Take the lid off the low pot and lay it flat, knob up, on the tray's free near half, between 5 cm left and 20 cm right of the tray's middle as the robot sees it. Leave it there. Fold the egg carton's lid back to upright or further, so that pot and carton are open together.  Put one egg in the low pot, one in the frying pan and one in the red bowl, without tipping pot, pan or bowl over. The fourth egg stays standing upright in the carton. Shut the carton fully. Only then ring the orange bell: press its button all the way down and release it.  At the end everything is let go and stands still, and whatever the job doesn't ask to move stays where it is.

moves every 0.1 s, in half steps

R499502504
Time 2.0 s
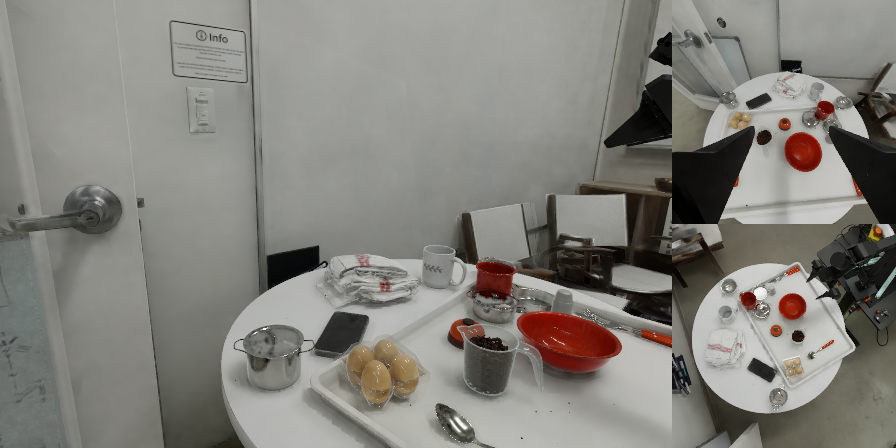C515 R597506391450561562577500563086

R492510517497502497500
R485520537493504494500
R480532557491506494500
R476544572490506491500
R474556584488508491500
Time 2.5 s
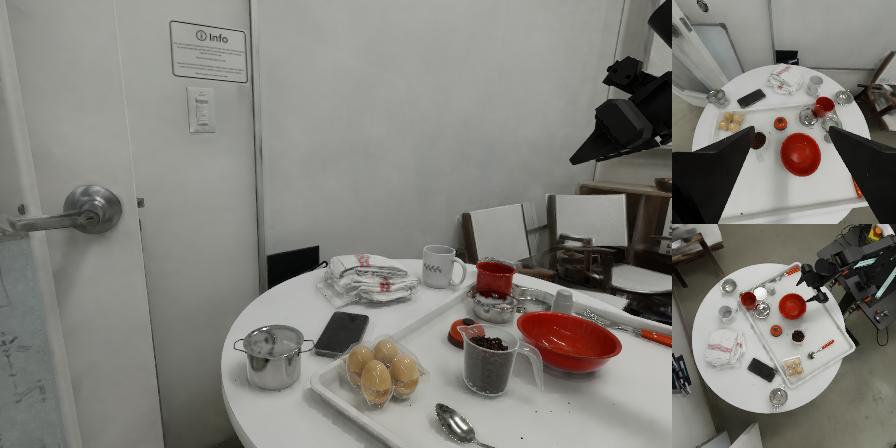C515 R593515403456568559580500560086

R476572593484510490500
R480588600484512488500
R483604603482510488500
R488614602482510489500
R497624596482512489500
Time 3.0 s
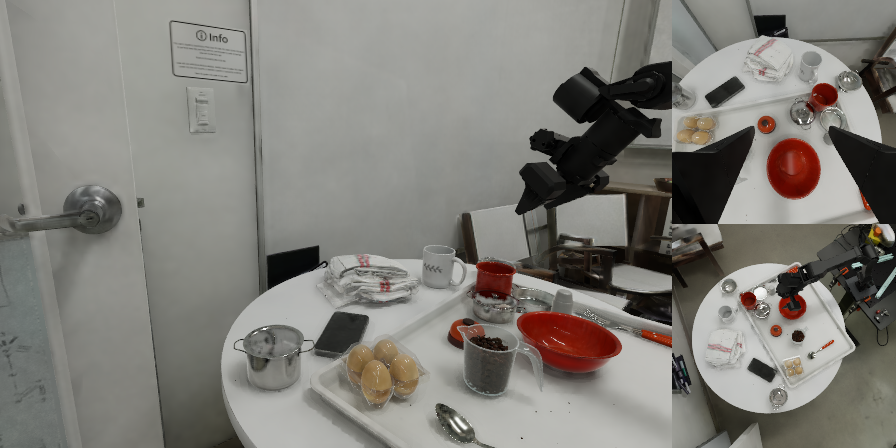C515 R589541428469580551585500552086

R502630585482512489500
R508630576484510490500
R512624562484508490500
R513610550487508493500
R515594539489508495500
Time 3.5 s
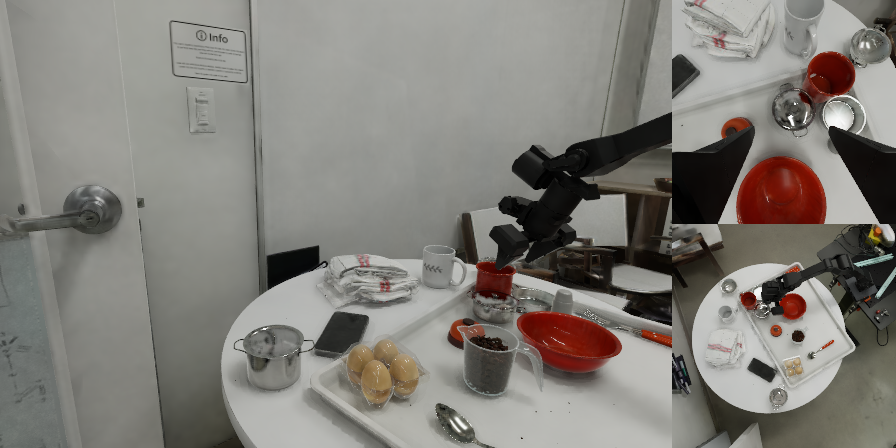C515 R592572443480589541589499545086

R512572526493506496500
R506542516
R501514506
hold
hold
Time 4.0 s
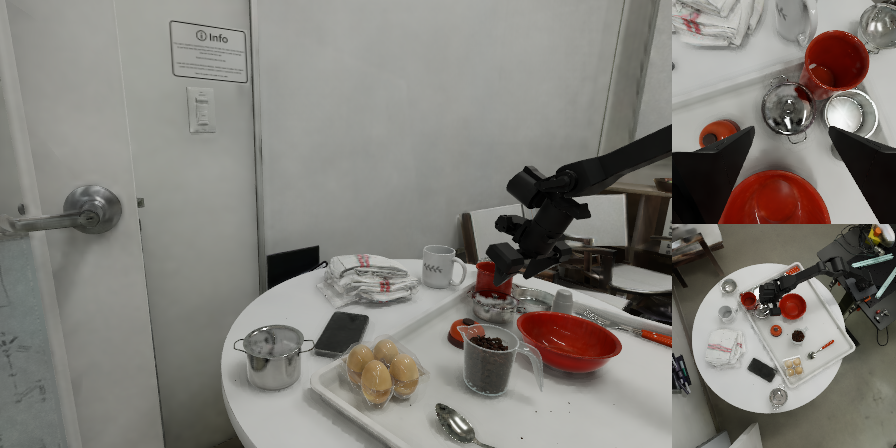C515 R594580445482590539590499543086

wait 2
R497506505498500500494
R493516511498500500494
R492520515500500500488
R495522513500500500488
R493520513500500500494
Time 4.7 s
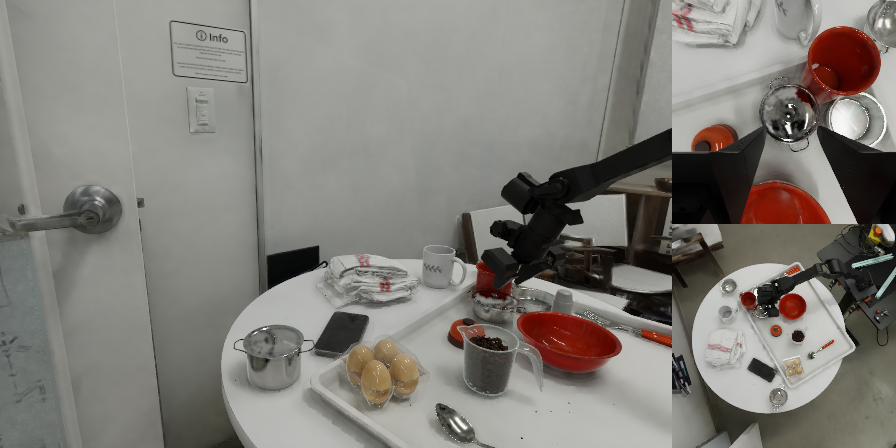C515 R592584448482591539590499543063

R493522513500500500488
R494520515500500500488
R492520515500500500488
R490518514500500500488
R493518513500500500488
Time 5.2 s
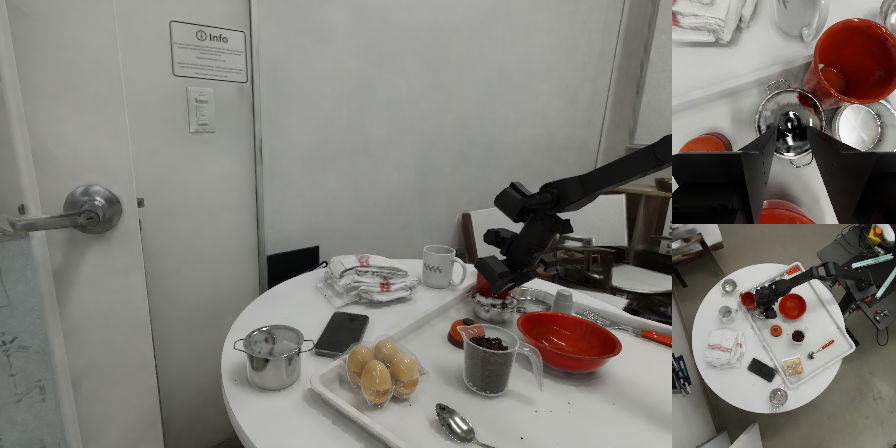C515 R591590451482591538590499543032

R495510511502500500492
R496510507
R497510505500500500490
R499508504500500500490
R501502502500500500488
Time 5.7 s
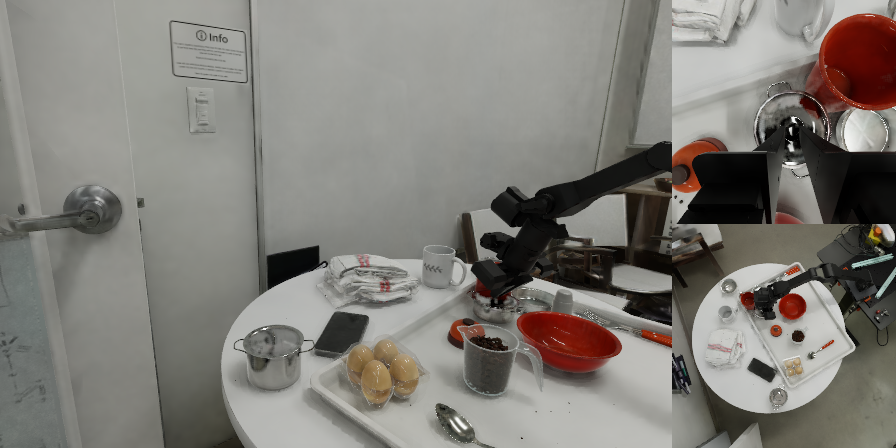C515 R590592452482590539590499544014

R500502500500500500491
R500502500500500500493
R500502500500500500495
R502502500500500500493
R500502498500500500495
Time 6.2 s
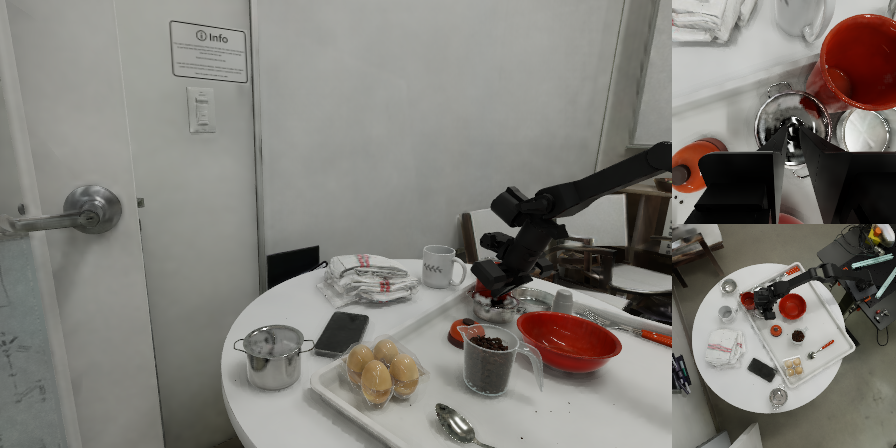C515 R590592452482590539590499544012

R500502500500500500495
R500492498498500500504
R500480498
R500474500
R498470501
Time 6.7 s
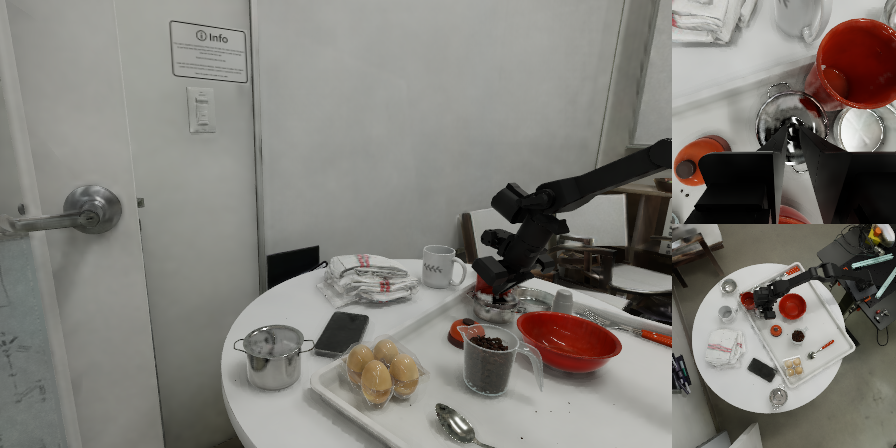C515 R590589452483591538590499543011

R500470502
R498468500
R498480501
R498490501
R500496502
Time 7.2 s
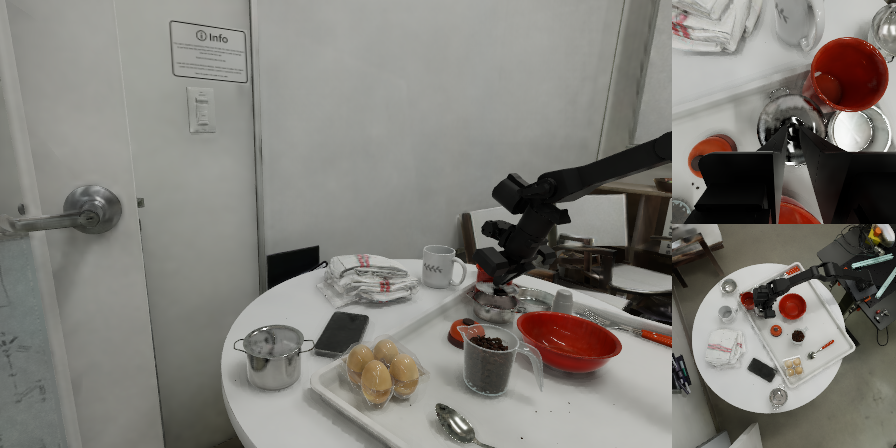C515 R590585452483591538590499543011

R498496501
hold
R499496498
R500494492
R498490481502498500500
R497486470502496500500
R497484460
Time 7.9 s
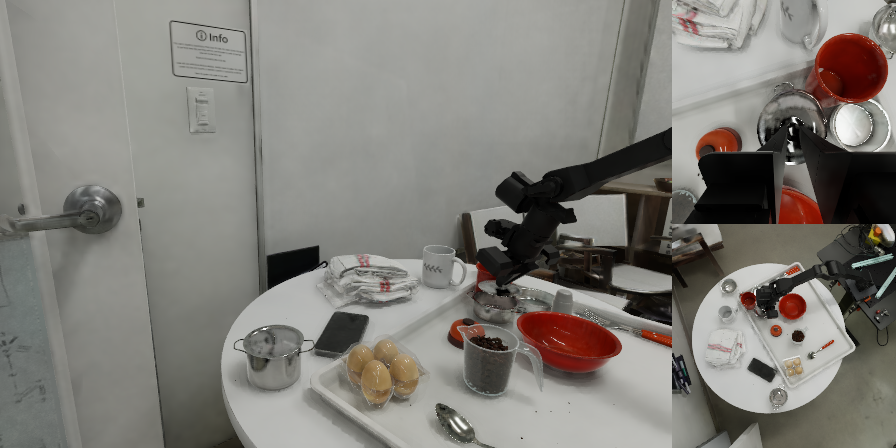C515 R590583448482591538589499545011

R498480450500494500500
R500482440500494500500
R504484431500494500500
R509486422500494500500
R512486416500492500500
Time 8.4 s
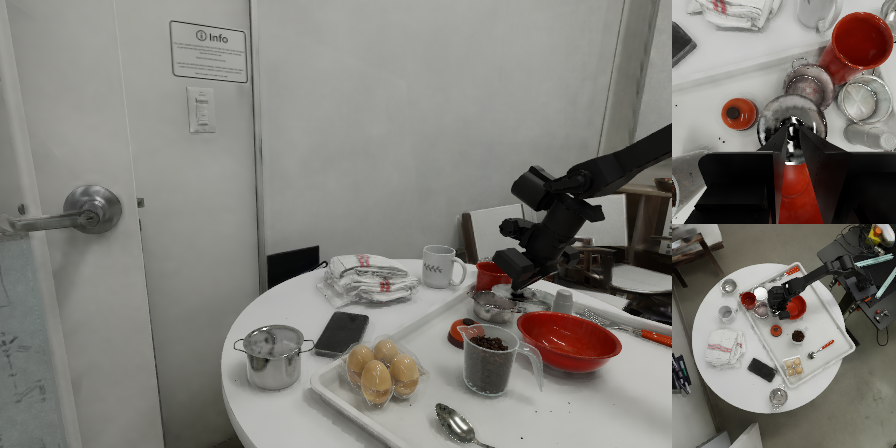C515 R591579431480591537587499549011

R515490411500492500500
R521494406500492500500
R524500401500492500500
R528504400500492500500
R532508401500492500500
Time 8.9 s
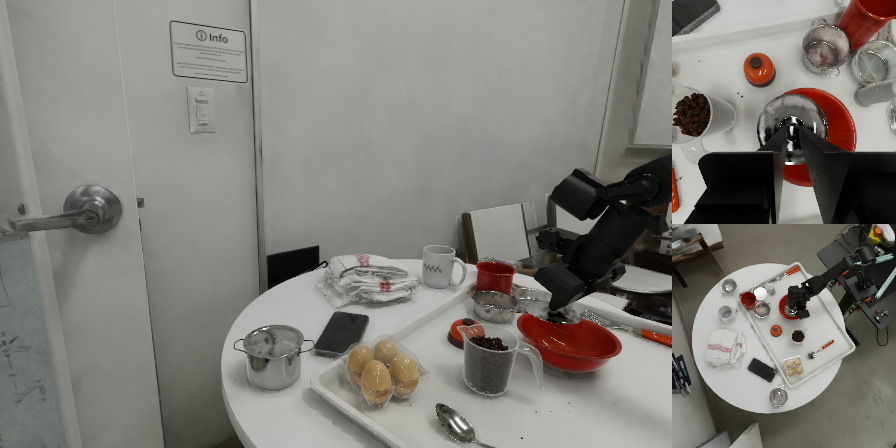C515 R597578407478591535584499555011

R534512403500492500500
R535516408500494500500
R535520414500494500500
R535520422500494500500
R533520430
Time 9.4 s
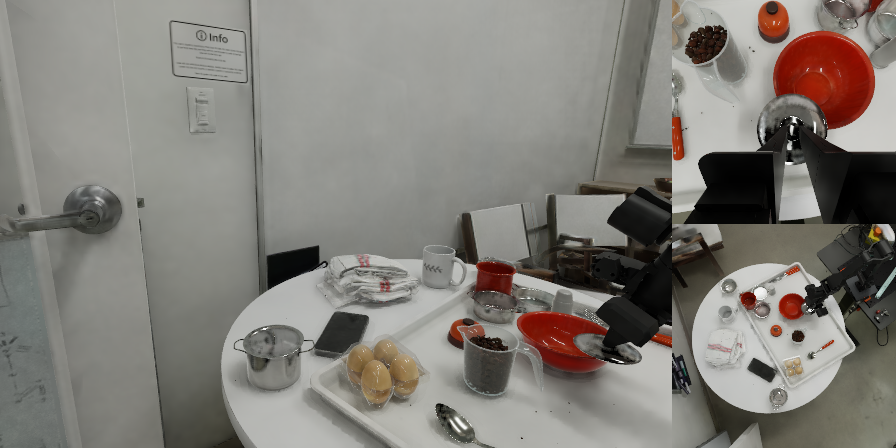C515 R606581385476591534580499560011

R529520441502496500500
R524516452
R519512465500496500500
R511506482
R502502492
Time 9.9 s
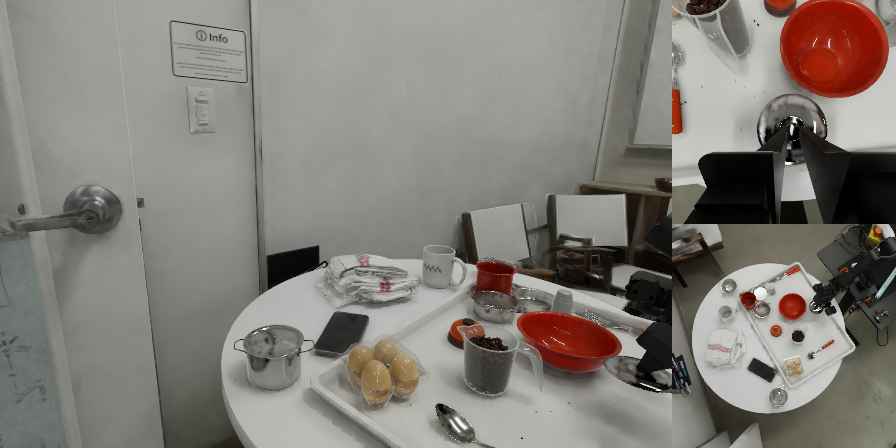C515 R611584376475591534579499562011

hold
hold
hold
hold
R500510502
R500524500
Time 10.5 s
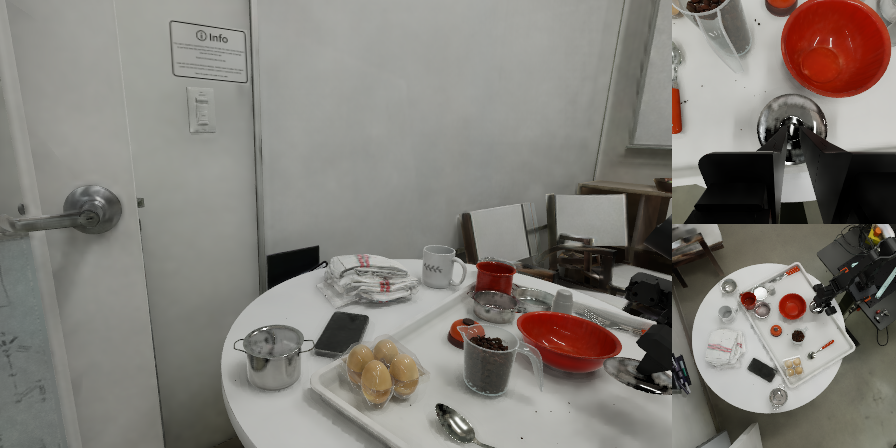C515 R611586376475591534579499562011

R500518500
R500518500
R500524502
R500518500
R500518500
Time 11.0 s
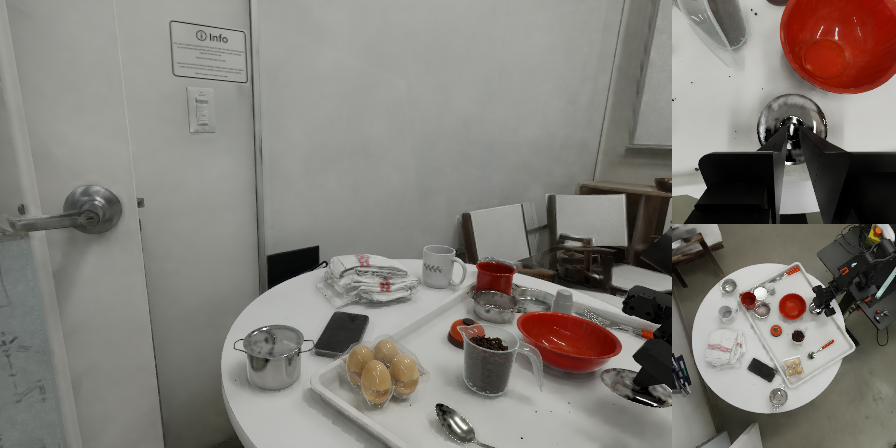C515 R611591376475591534579499562011

R500526500
R500520500
R500518500
R500522500
R500518500
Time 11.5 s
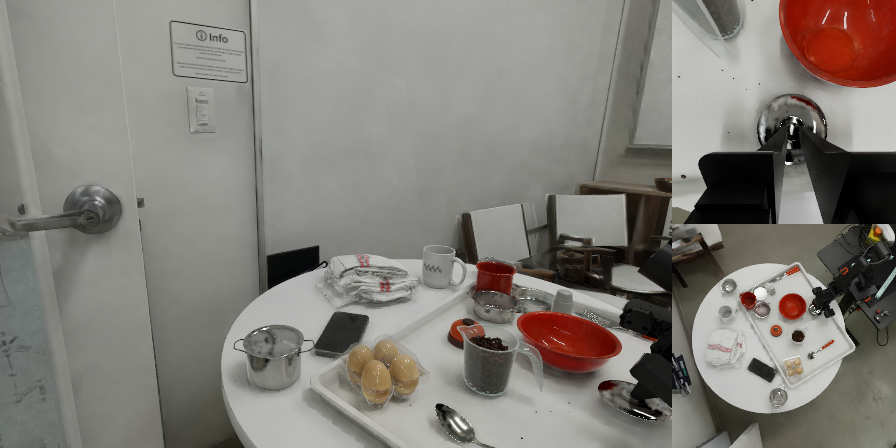C515 R611596376475591534579499562011

R500516502
R500520500
R498518500
R500516500
R500516500
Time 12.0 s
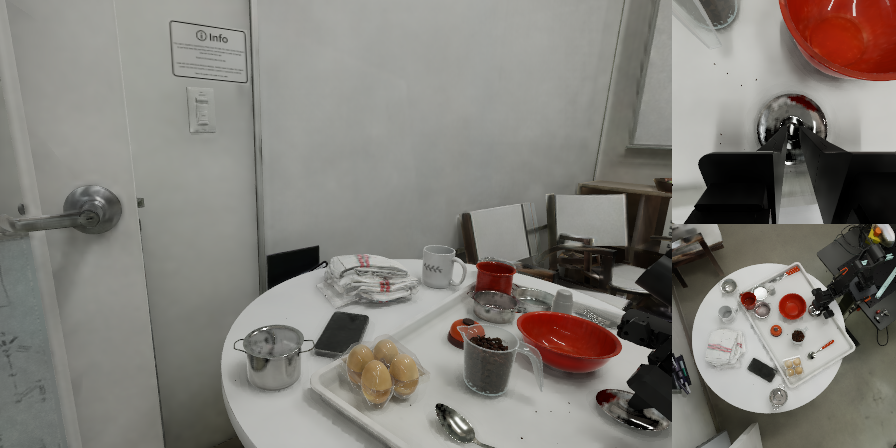C515 R611600376475591534579499562011

R500510500
hold
hold
R500500498500500500518
R498500500500500500518
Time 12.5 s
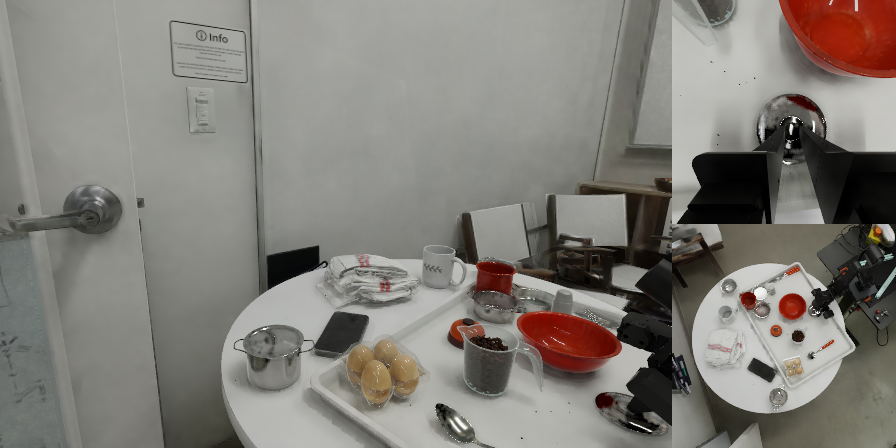C515 R611601376475591534579499562024

R500500500500500500512
hold
hold
hold
hold
hold
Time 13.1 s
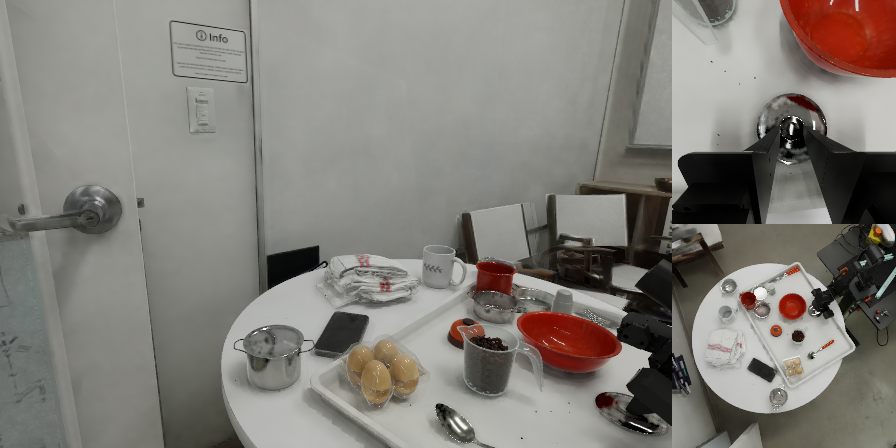C515 R611601376475591534579499562027

R500494500500500500516
R500488500500500500516
R500484500500500500521
R500484500500500500511
R500482500500500500523
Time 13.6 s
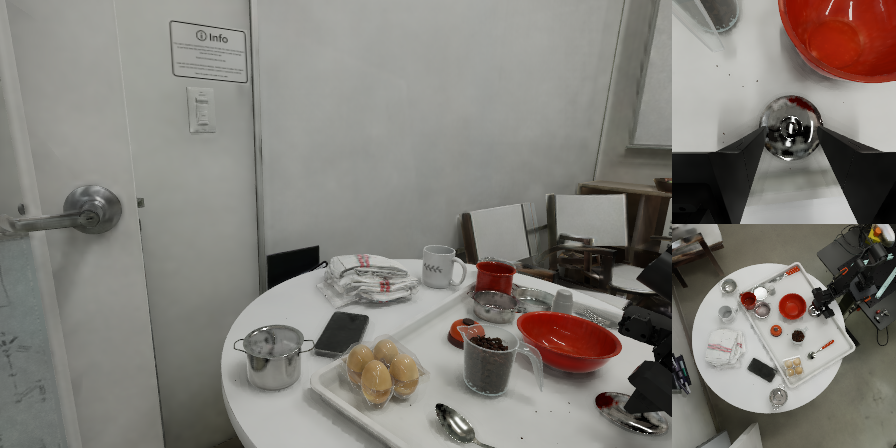C515 R611598376475591534579499562061

R500484500500500500513
R500484500500500500523
R500484500500500500511
R500490500500500500508
hold
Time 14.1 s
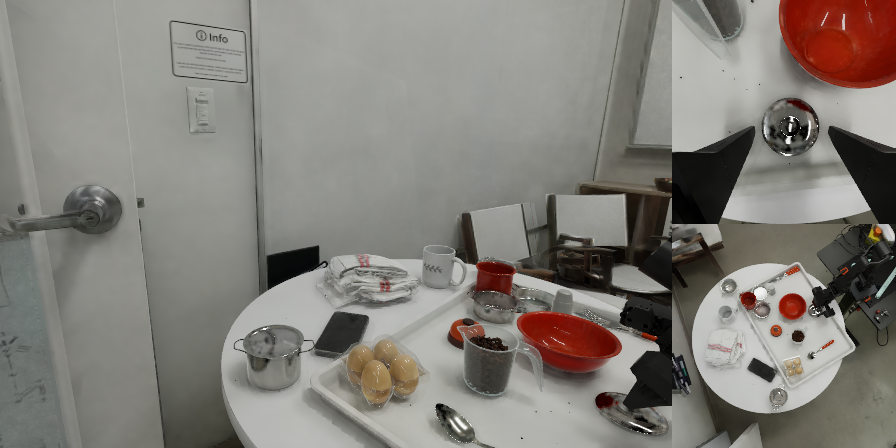C515 R611594376475591534579499562084

hold
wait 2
R471482508509488498500
R408442513528460494500
R356406507543438492500
R374412494539448493500
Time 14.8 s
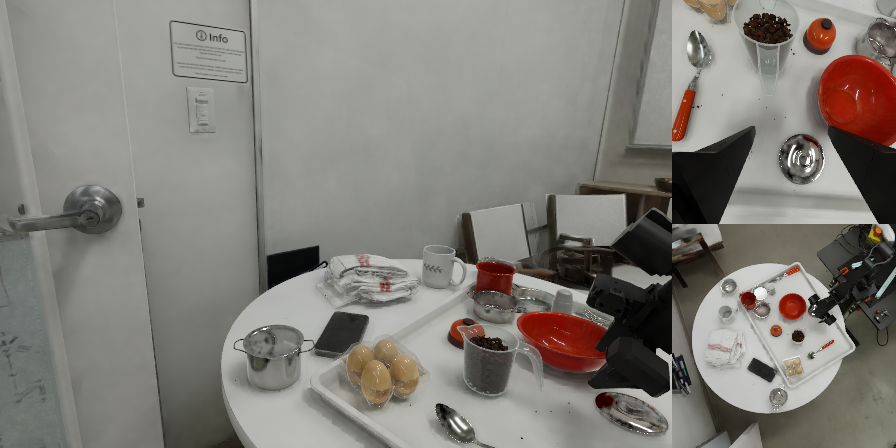C515 R592583377467584542557483580084

R440456492519476496500
R488490497
hold
hold
hold
R491498502
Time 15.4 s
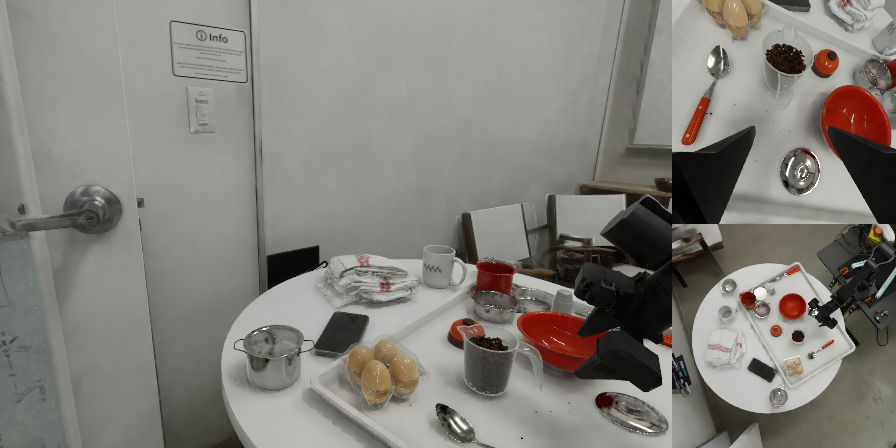C515 R587579376465582544552478582084

R471492508504494501500
R443484515508488500500
R415480519513484499500
R393476517517480498500
R376478511519476498500
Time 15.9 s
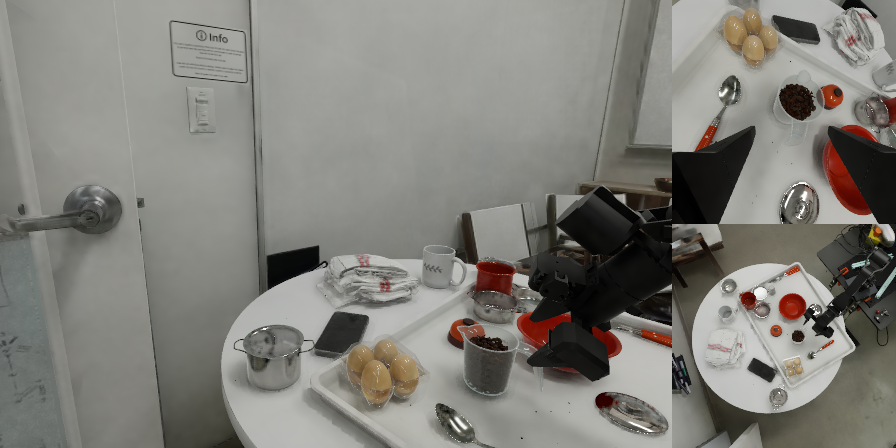C515 R568575380459578547541470586084

R363478506519474498500
R357482496520474501500
R355486486520476501500
R360494475520476501500
R372496469520478501500
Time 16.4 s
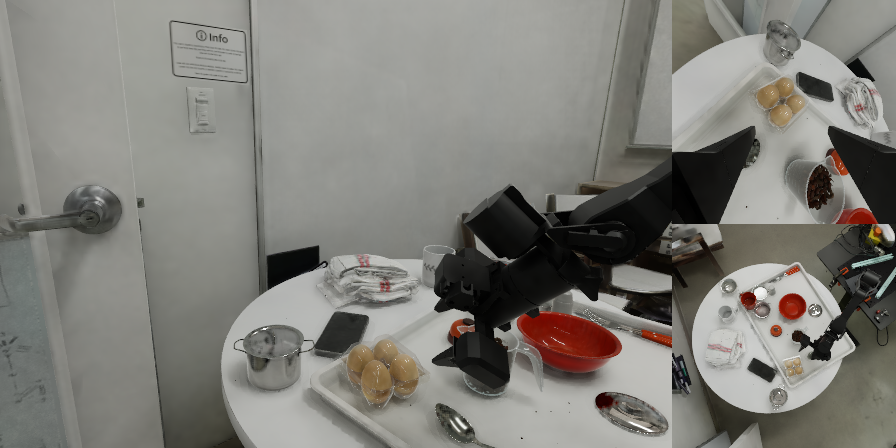C515 R533573376448570549522455587084

R389500465516480502500
R409502466514484501500
R435506472510488500500
R461506482506494499500
R485502494
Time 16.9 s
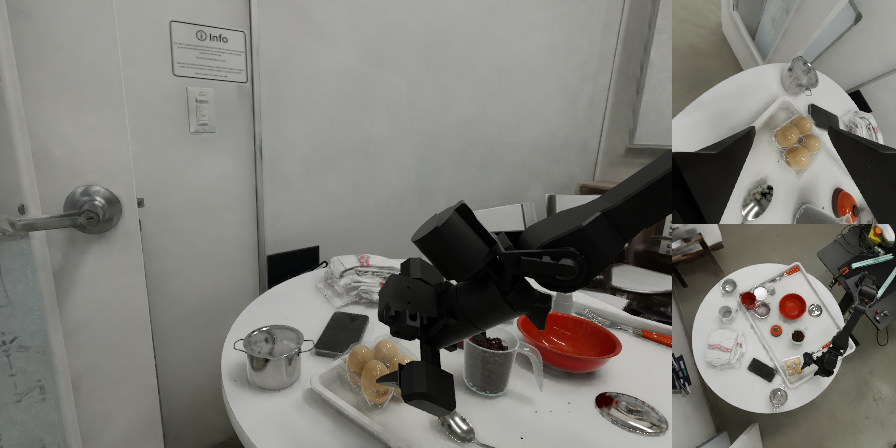C515 R515574369442565549512447584084

hold
hold
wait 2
R497512503512492493500
R492522508524482485500
R489528510529478482500
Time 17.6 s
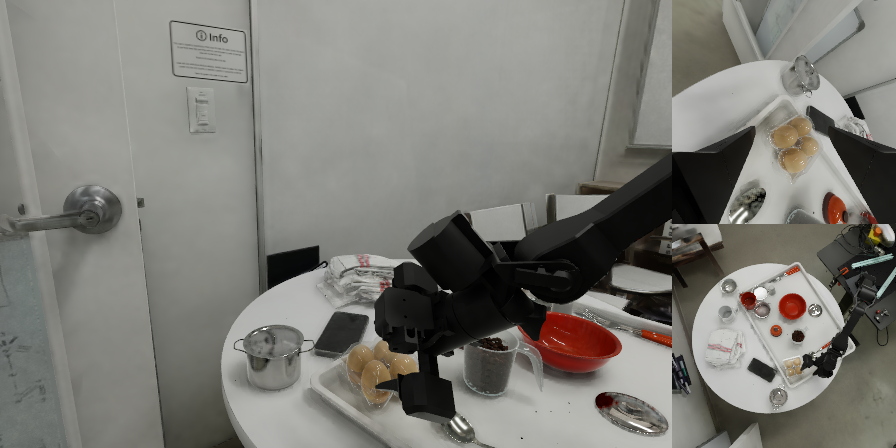C515 R514577370442564551502439579084

R489526510529478482500
R489526510528480484500
R489526510528480484500
R490528508529480482500
R488526507529478482500
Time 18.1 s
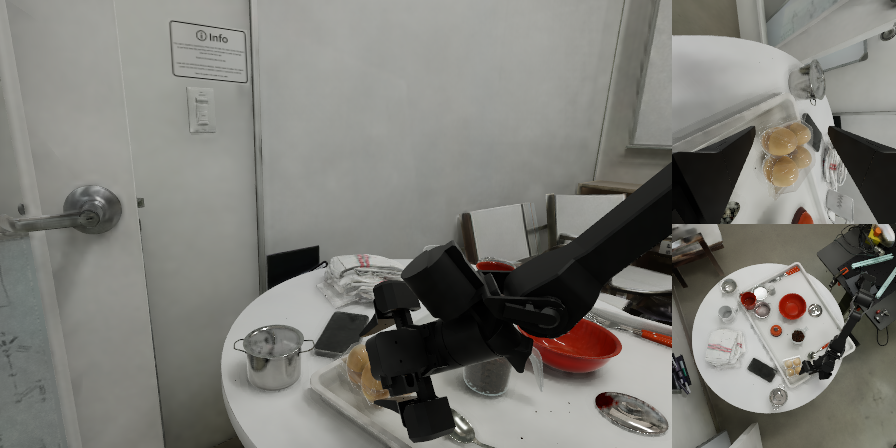C515 R512584372441559554478423560084

R487522511522484487500
R484516515514488491500
R484510515507496496500
R483506519
R484502515
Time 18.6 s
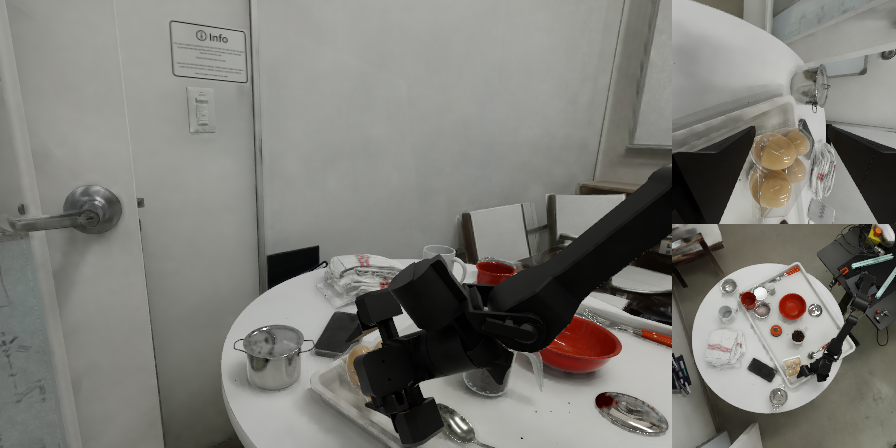C515 R508587376440558556470419551084

R486498515
R494488509
R501480504498500501500
R505474503499502506500
R507472504498504508500
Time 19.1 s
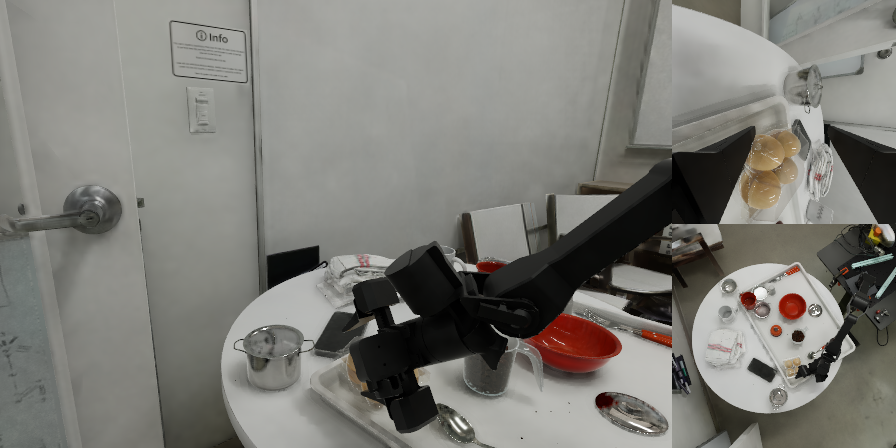C515 R507583377439557556472419552084

R511474505498506508500
R511470505496506507500
R511472507499504506500
R511474507499504506500
R513476507499504506500
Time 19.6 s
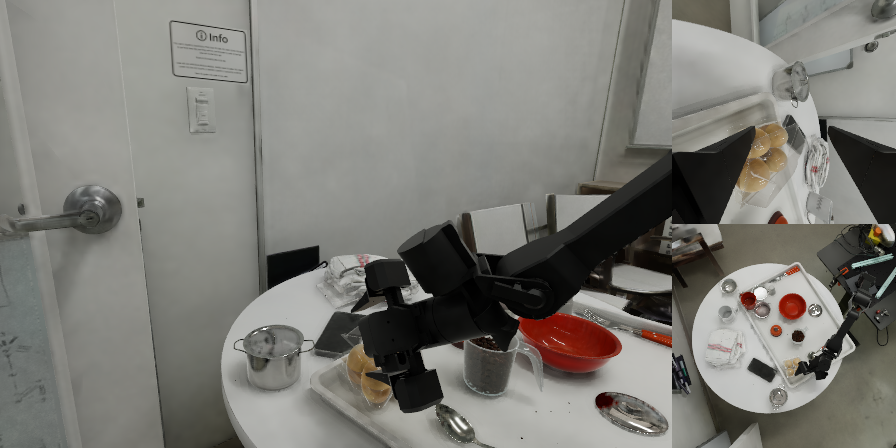C515 R510576379439554557479419554084

R515474508
R517476508500502502500
R517476508500504502500
R517478508
R518480511
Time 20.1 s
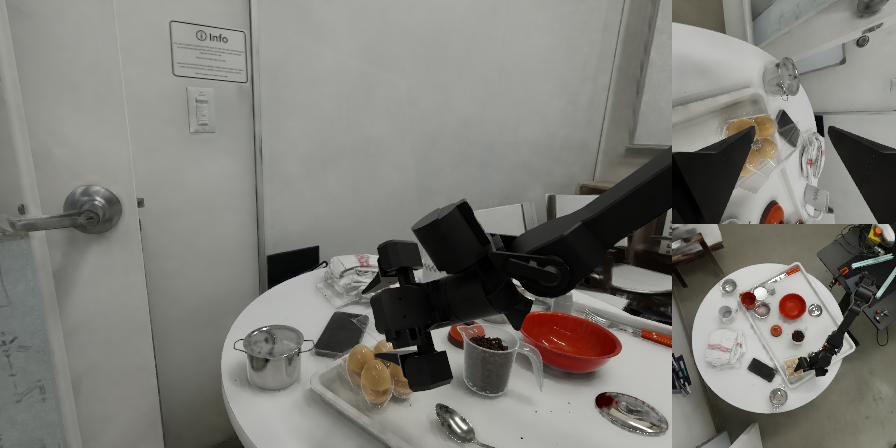C515 R513570381439553559482418555084

R521480513500502500500
R522482511500504500500
R522482511
R521482513
R521484513500504500500
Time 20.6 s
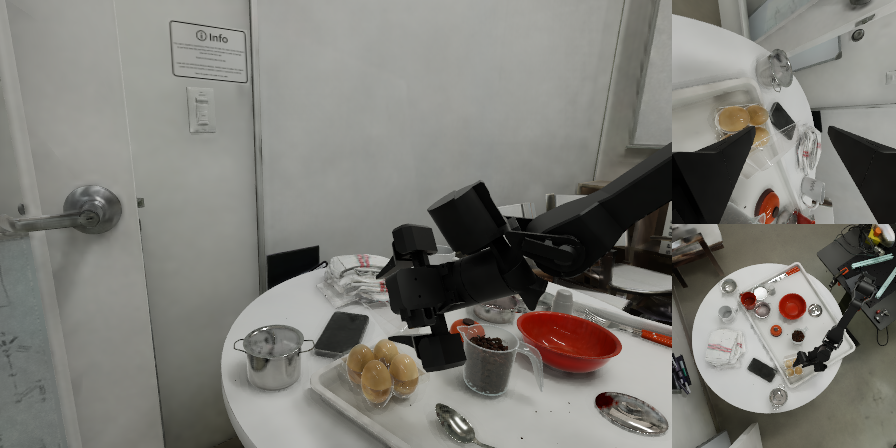C515 R518565384440553560484418556084

R523486514
R525488514500504500500
R526490512500504498500
R525490514498504500500
R526492512498504500500
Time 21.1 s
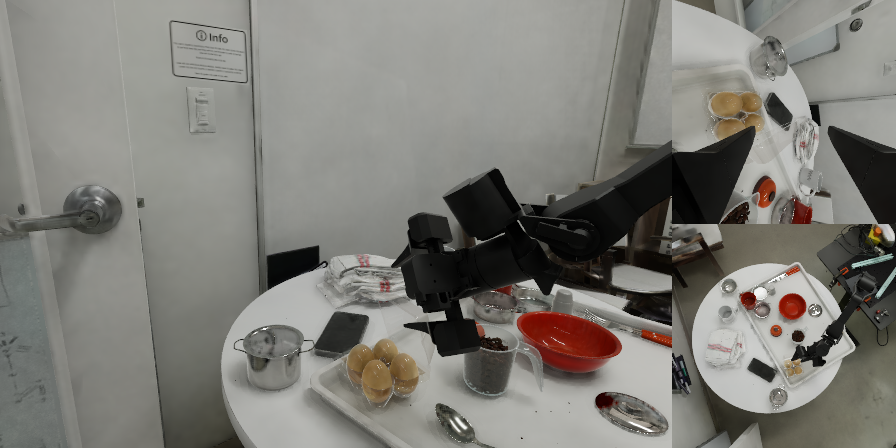C515 R525562388443553562485419556084

R525496514500504500500
R525498514500504500500
R527500515500504500500
R527498515500504500500
R525498516500504500500
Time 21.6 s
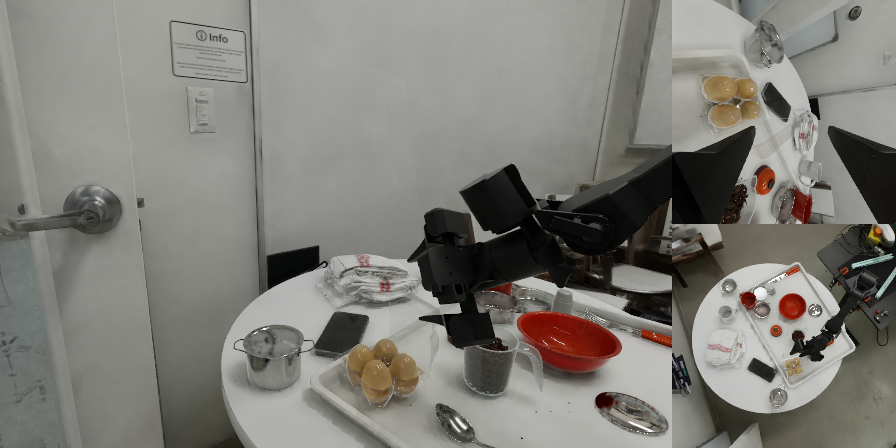C515 R531561391445553564488419557084

R524502512500504500500
R516502510
R515504508500502500500
R516502510500504500500
R517502508
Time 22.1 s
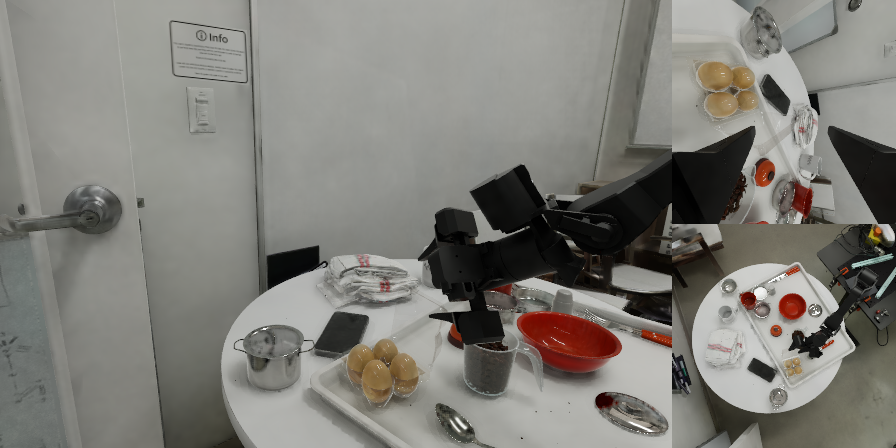C515 R535562394447553566489419557084

R516504510
R515504508500502500500
R513504507
R511504507
R507502504
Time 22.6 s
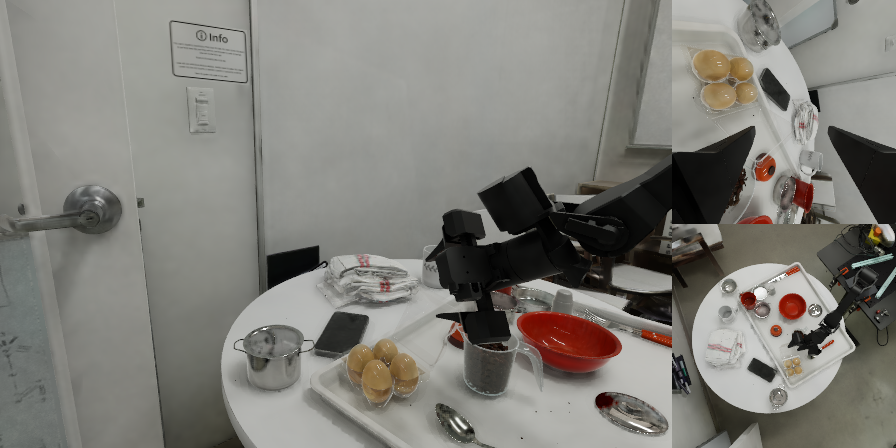C515 R539563396448553566490419558084

R506492499500502498495
R507482496500502500495
R506474493500502500491
R502472490500500500491
R501484494500500500491
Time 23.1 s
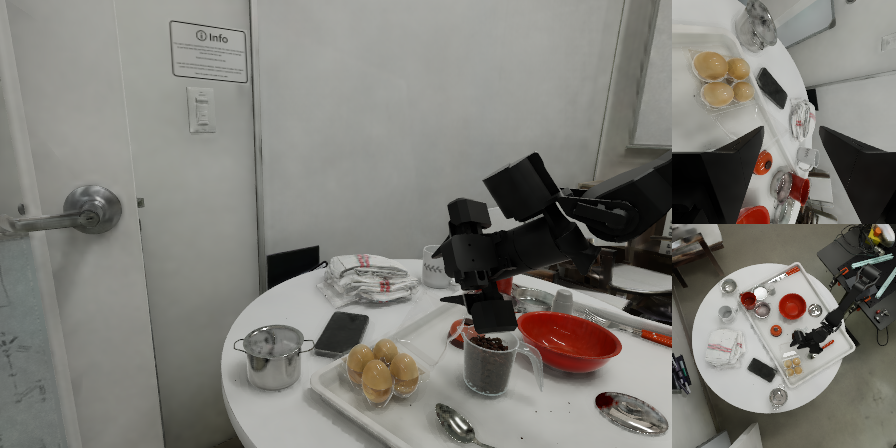C515 R540558394448553567490419557064

R499494498500500500493
R500498500500500500491
R500500500500500500494
R502502500500502500507
hold
